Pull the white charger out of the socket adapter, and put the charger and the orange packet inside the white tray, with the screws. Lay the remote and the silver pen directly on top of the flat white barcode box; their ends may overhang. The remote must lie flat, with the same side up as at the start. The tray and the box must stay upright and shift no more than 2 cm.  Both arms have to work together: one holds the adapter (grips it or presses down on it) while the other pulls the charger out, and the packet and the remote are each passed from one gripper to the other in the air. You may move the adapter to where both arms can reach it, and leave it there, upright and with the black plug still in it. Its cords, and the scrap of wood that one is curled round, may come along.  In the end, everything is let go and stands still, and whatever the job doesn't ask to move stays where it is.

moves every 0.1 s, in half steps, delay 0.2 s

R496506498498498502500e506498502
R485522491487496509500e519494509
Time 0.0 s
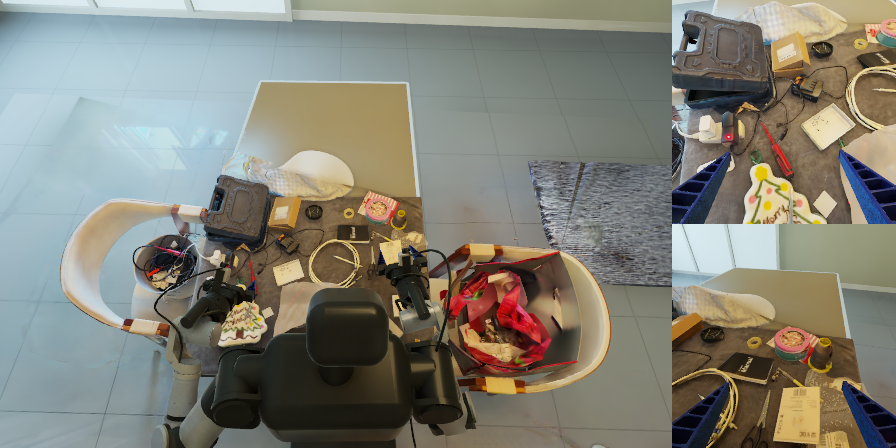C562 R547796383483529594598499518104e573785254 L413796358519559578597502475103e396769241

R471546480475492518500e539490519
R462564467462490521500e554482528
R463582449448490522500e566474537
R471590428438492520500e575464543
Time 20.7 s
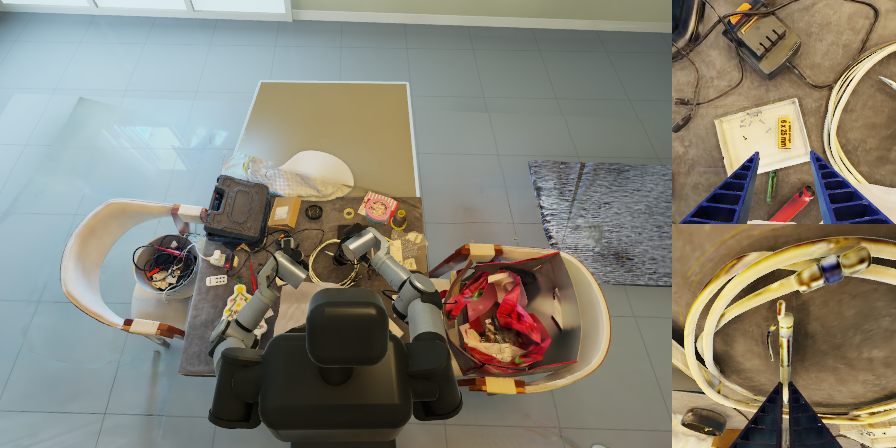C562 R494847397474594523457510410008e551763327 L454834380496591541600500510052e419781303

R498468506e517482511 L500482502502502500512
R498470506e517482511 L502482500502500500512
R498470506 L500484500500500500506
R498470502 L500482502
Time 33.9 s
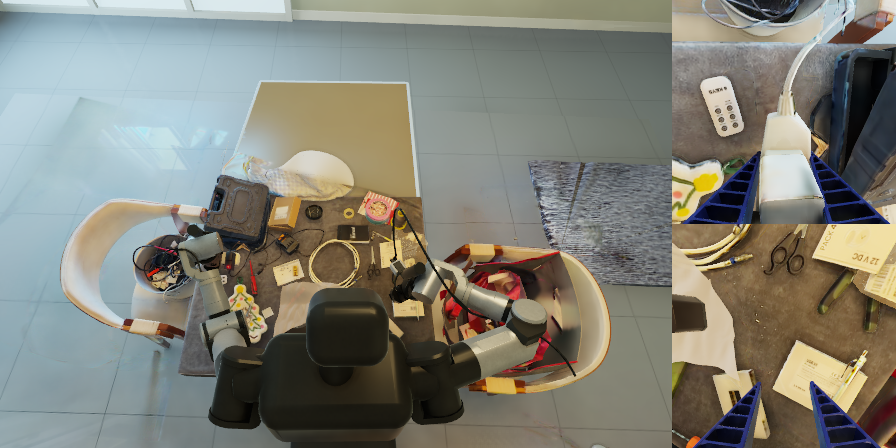C562 R550825349476595522588511547047e612734299 L383825388485594529506471596045e412774309

R472478506522486506500 L511466491506496502490e495508484
R474480504522486506507 L511466491506494502490e491508483
R472478504522486508507 L511466491506496502490
R474478504522486506500 L515468491506496502490
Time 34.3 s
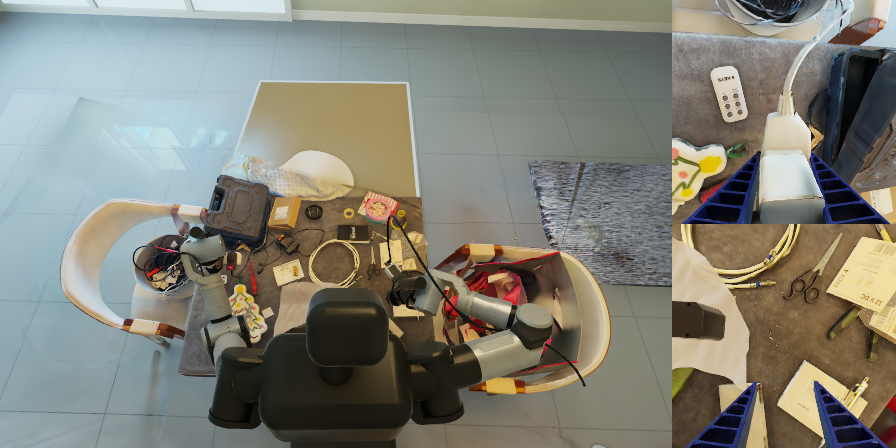C562 R544821351470589535581505558055e614732295 L386820385483593532502468595045e413777306

R474478504522486506500 L515468489506496502490
R472480504522484508508 L513468489506496502490
R474480504520486505508 L513468491506496502490
R476480504520486505500 L515468491506494502490
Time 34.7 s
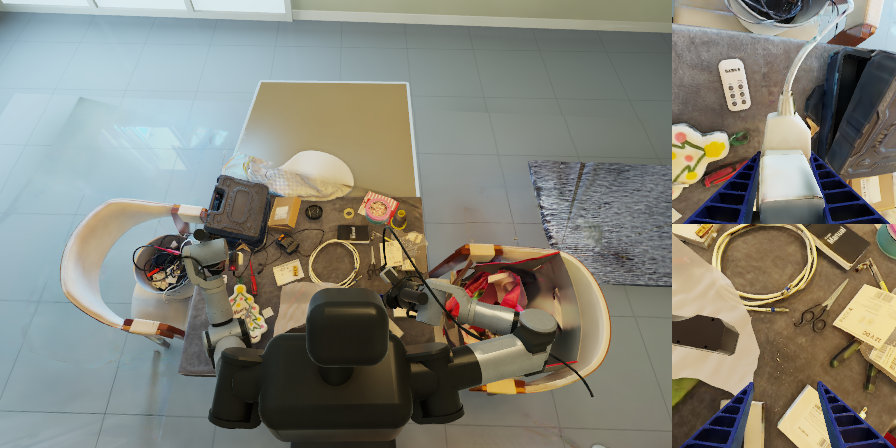C562 R538816352461580545574498567061e615732291 L389814382482592534499465594045e414778303

R472478504522486506500 L513466491506494502490e481498487
R486488501512492503500 L508478495e477496488
R492496497 L498490500
hold
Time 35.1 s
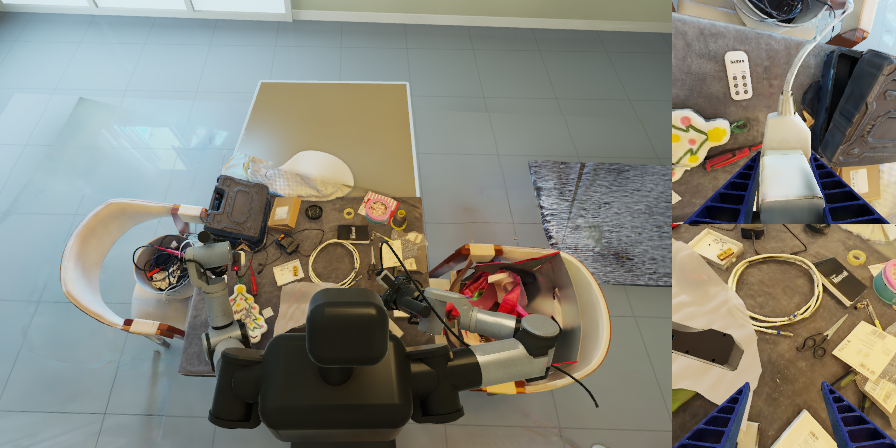C562 R533813353454572552567490573067e616732288 L392809380480591536495462593045e413779302

L500496502
L500496502
L500496504
L498496502
L498496502
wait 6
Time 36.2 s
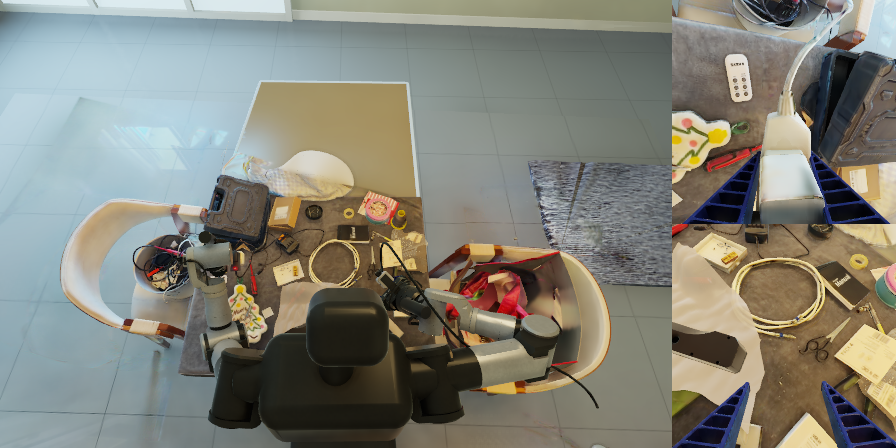C562 R533812353453571552567490574067e616732288 L392808380479591536495462592045e412779301

L510498507500502500490e500498502
L532492524504508498490e503496510
L567484545508514499490e507492519
L602476557510518497490e508486529
L634470566510526495490e511482537
L654468563510530495490e513476541
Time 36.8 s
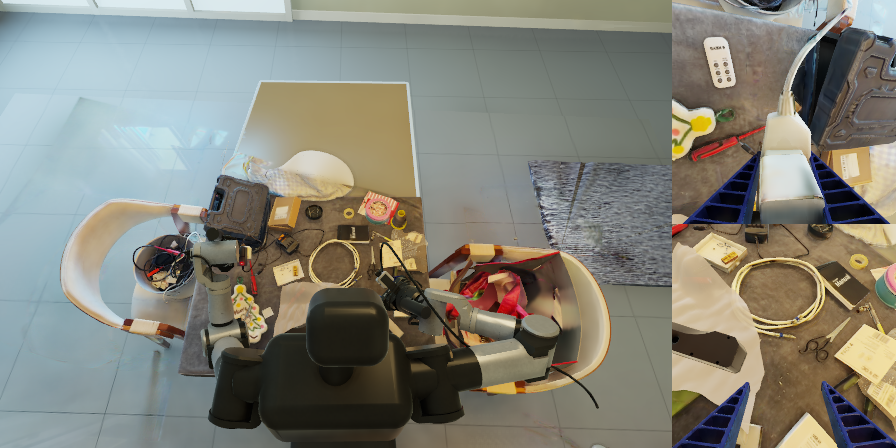C562 R533812353453571552567490574067e616732288 L402806386483589541501458591045e413777304

L671474550510530495490e515474543
L682480531508532497490e517472543
L684488511504534496490e519468543
L677496492500532496490e519466543
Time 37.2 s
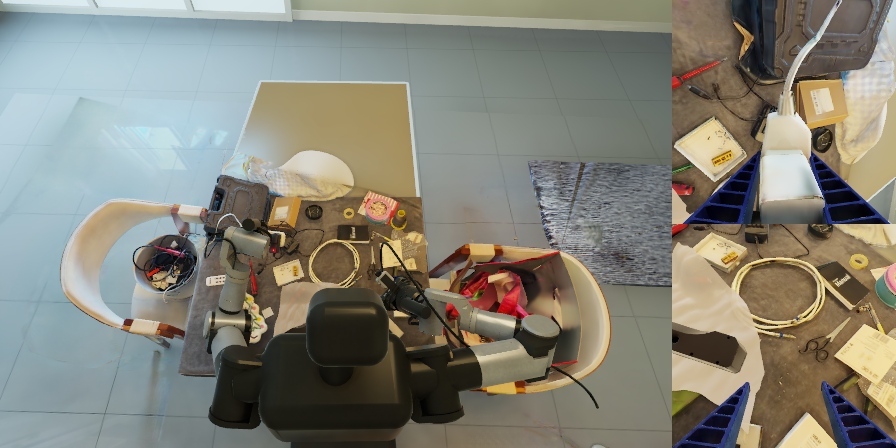C562 R533812353453571552567490574067e616732288 L435799398496586551516451585045e415773312

L658512473496528500490e519466541
L637524460494526502490e518466535
L614532450492522503490e516468531
L588536448492518505490e514470527
